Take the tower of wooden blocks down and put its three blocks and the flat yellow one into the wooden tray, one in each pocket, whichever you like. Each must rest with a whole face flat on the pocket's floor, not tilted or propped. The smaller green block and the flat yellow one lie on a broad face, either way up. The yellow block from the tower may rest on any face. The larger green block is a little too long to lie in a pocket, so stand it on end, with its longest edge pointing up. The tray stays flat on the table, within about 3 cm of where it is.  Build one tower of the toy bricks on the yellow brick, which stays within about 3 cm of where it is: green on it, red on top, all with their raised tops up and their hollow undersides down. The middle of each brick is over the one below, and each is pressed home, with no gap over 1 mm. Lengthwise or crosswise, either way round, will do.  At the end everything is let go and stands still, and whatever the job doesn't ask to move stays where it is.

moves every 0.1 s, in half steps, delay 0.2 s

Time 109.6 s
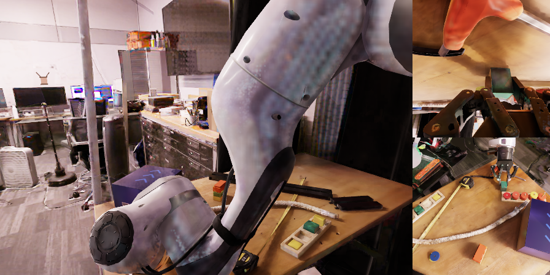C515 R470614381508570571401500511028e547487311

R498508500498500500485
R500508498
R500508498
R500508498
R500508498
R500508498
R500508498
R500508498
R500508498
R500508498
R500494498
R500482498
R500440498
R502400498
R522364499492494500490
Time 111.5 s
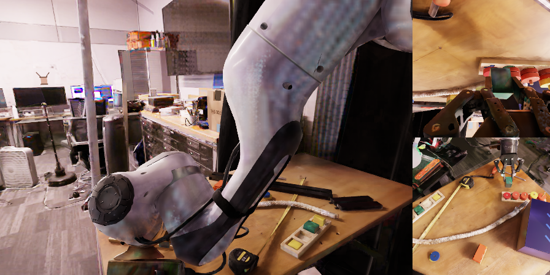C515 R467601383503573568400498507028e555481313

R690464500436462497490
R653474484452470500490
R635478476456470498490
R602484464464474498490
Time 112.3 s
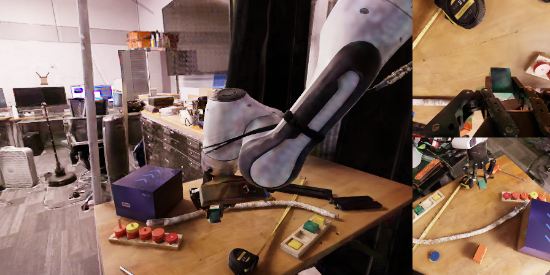C515 R500593391491595530402497481028e588466320

R619490473454470490490
R639488472445462486490
R659488475435456481490
R663482481431454479490
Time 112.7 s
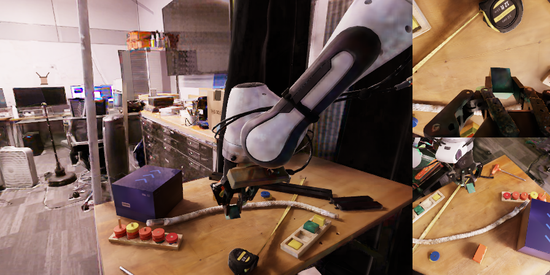C515 R515593394493599512405497470028e594465321

R657480485429454477490
R649486486431456473490
R644496492433456469490
R624526495441460467490
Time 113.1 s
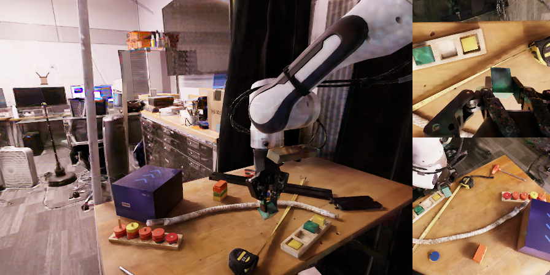C515 R541592395505598482412496452028e597466323

R608548497447466468490
R570566491461474474490
R541574486469484481490
R515556481478490489490
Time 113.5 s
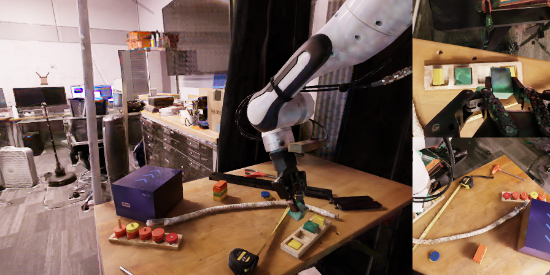C515 R562596398524589462422495438028e585470330

R497534478482496495490
R489510480488498499490
R485494481490500504490
R485484479492500506490
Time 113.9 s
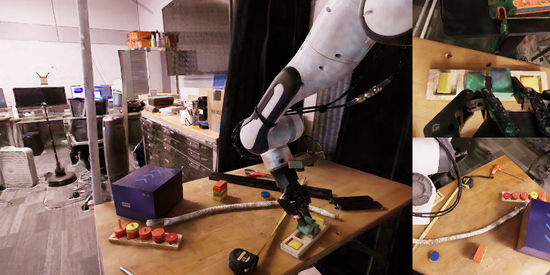C515 R567607398534584457425496434028e572476336

R485482477492502506490
R485482475492502506490
R485484473492502506490
R489482476492502506490
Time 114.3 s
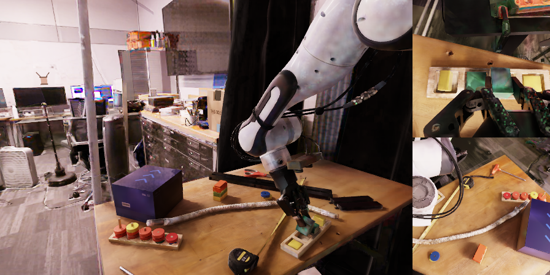C515 R567608399534583457425496434028e571477336

R491482480492500504490
R495484486
R498490492
R500496496
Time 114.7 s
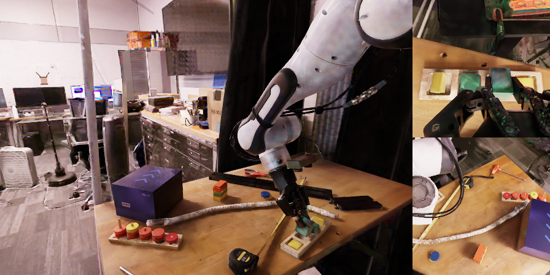C515 R566607396533583454425493434028e571477336

hold
R502504498
R502504498
R502504498
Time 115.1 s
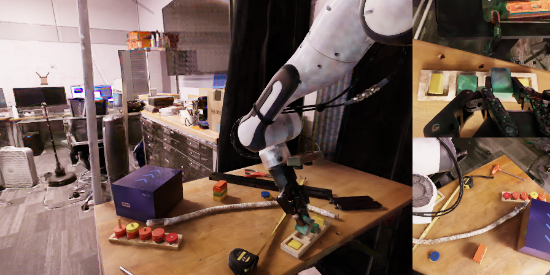C515 R565605396532582453425491434028e573476336

R504504498
R504504498
R504504500
R502504500
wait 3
R500508504
R500512506502500500490
R500520506
R498528508
R498530508
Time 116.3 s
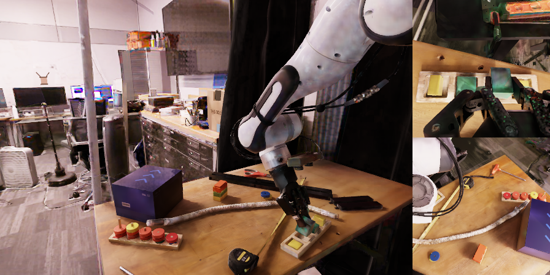C515 R566606395532582453425491434028e572476336

R496530508
R498524508
R496516508
R498512506
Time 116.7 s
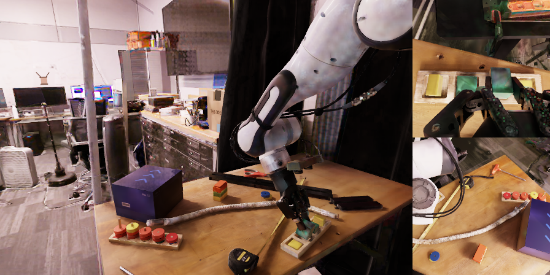C515 R566608395533582453425492434028e571477337

R498508504
R500508500
R502508498
R502506498
R502504500
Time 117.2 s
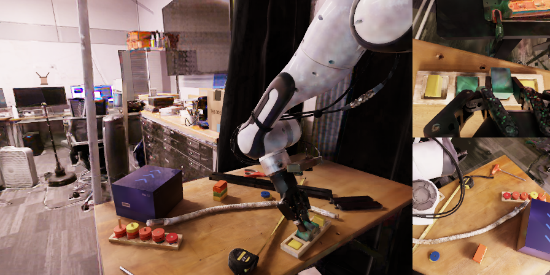C515 R566609395533582453425492434028e570478337

R500504500
hold
R498504502500500502490
R496502502498500500490
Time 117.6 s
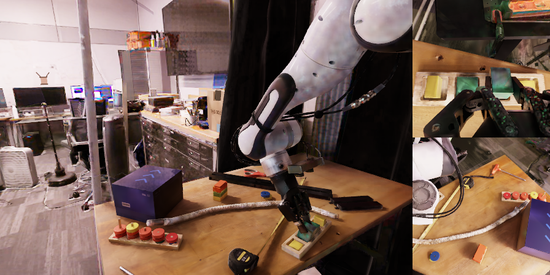C515 R567610394533582453425492434028e570478337

R496502502492502496490
R496504504488502492490
R494506506485502487490
R494508510483500485490
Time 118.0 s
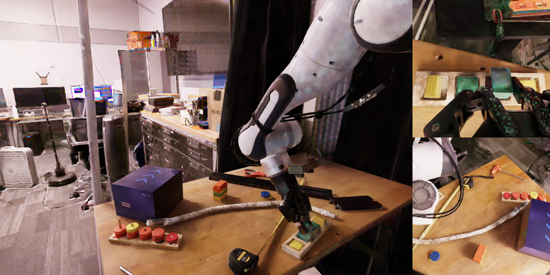C515 R567610394533581452425492434028e570478338

R492510512483500483490
R492510512483500483490
R493508512485500487490
R493506512486500489490
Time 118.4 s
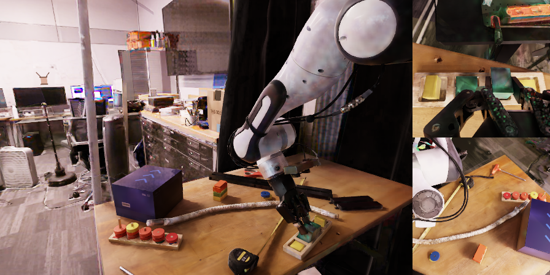C515 R567611394537576447424492435028e566481340

R494502510490500494490
R494502510494500494490
R496500510496500496490
R496500510
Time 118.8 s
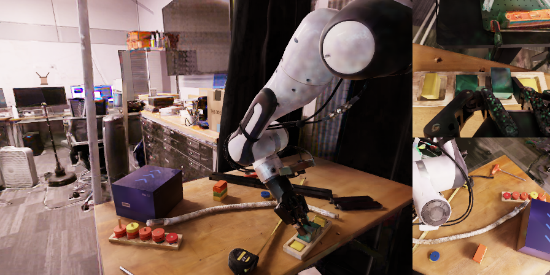C515 R566612394540572444424492435028e563485343

R496500508
R496502504
R496500502
hold
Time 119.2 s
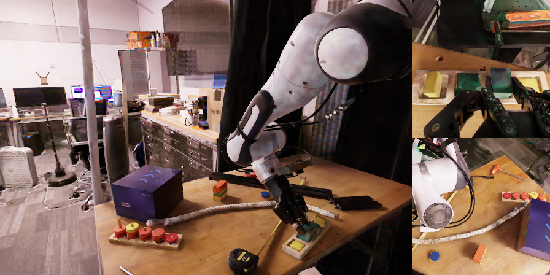C515 R566612395541571443424492435028e561487344

hold
hold
hold
hold
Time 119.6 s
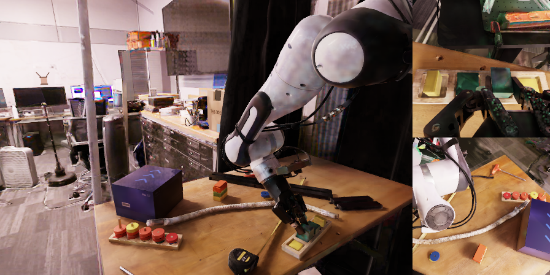C515 R566612395542571443424492435028e561488344

hold
R500502498
R500502498
R500502498
R500502498
R500502498500502500516
R500502498500502500516
R500502498500500500516
R502502500500500500509
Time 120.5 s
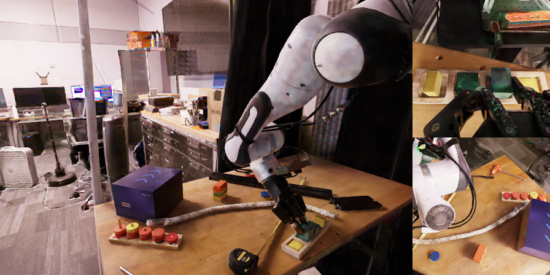C515 R566612395541571442424492436031e561488344

R502496500
R504488500
R504478500
R502466500
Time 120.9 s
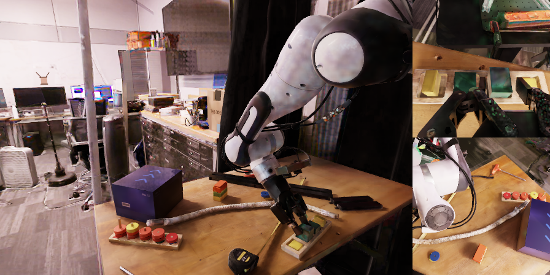C515 R565612395541571442424492436044e561487344

R502432500
R504398500
R500360498504494498537
R494338496508486500537
R467334485520460505535
R441342471532438511527
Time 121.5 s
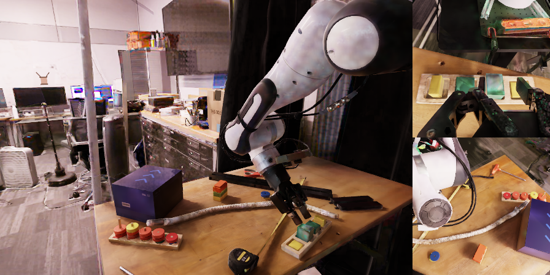C515 R565601396541571443425490435050e566483341

R414384456541414520519
R394428441547398528511
R400470440545400534500
R414492442539408536500
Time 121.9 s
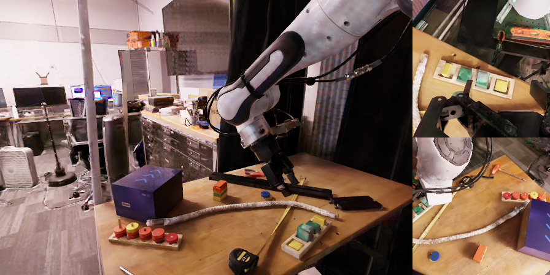C515 R554580396550581468450497414080e579471329

R452502458525436529500
R479504471515458521500
R501504486507476512500
R506504494504486506500
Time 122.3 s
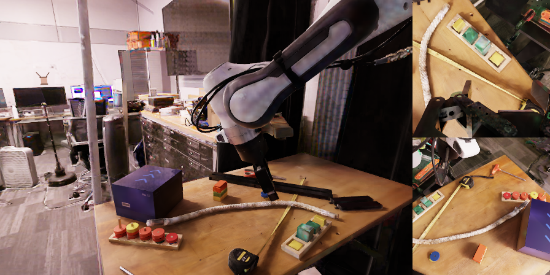C515 R539577390542590505490510401081e596465319

R506504496502490502500
R504502498502492500500
R504502500502492500500
R504502500502492500500
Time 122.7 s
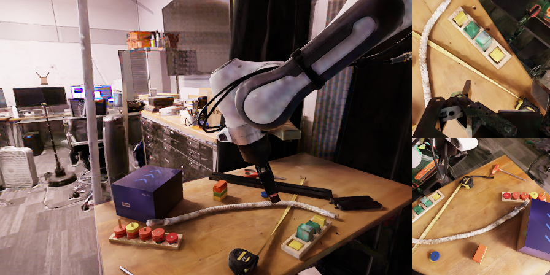C515 R539578388538592508494511401081e601464318

R504502498502494500500
R504500496
hold
hold
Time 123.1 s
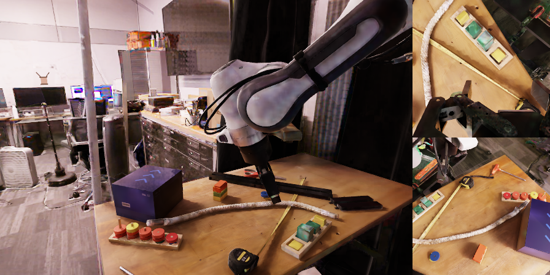C515 R539578388539592510497512401081e602464318

hold
hold
hold
hold
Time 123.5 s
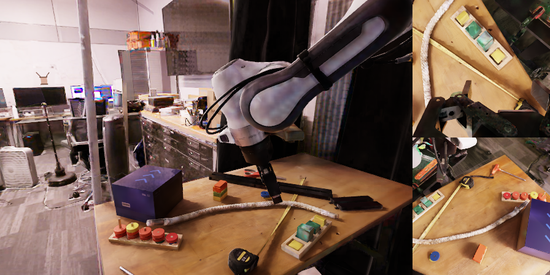C515 R540578388538592510497512401081e603464318

hold
hold
hold
hold
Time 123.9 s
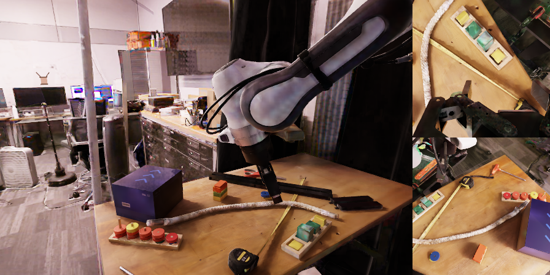C515 R540578388538592510497512401081e603464318

hold
hold
hold
hold
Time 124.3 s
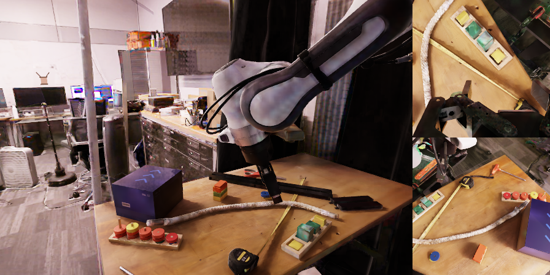C515 R540578388538592510497512401081e603464318

hold
hold
hold
hold
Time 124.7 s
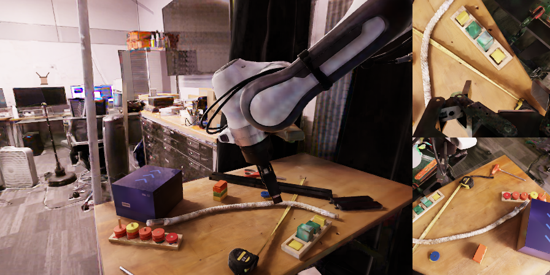C515 R540578388538592510497512401081e603464318

done
